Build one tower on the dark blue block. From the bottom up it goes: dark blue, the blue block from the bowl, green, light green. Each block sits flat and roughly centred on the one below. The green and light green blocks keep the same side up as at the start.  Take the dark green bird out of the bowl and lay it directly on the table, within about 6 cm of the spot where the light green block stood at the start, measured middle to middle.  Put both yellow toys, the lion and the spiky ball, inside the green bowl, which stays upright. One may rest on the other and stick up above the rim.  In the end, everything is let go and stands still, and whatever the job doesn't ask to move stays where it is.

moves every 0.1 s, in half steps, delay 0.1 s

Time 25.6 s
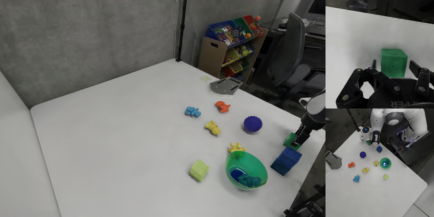C541 R663653367500600500432501426081e656489314

hold
hold
hold
R500496498498500500460
R500496498498500500460
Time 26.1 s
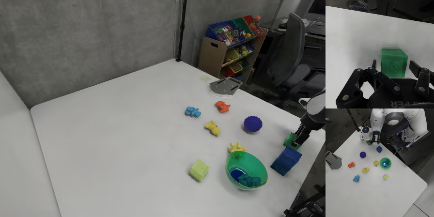C541 R662653367500600500432500426080e656490315

R500496498498500500460
R500496498498500500460
R502496498498500500460
R502496498498500500460
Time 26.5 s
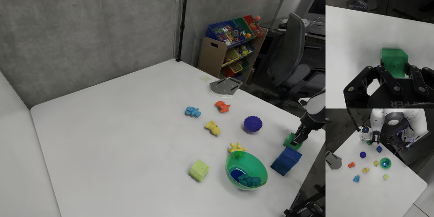C541 R662653367500600500432500426049e656490314

R501484494500500500460
R501470490500500500460
R501434490
R501400490
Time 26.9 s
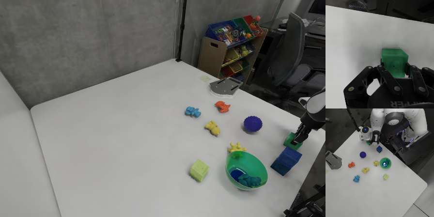C541 R662651368500600499433500426048e656488313

R500370486
R497350480
R474356459502506498490
R453370440502510498490
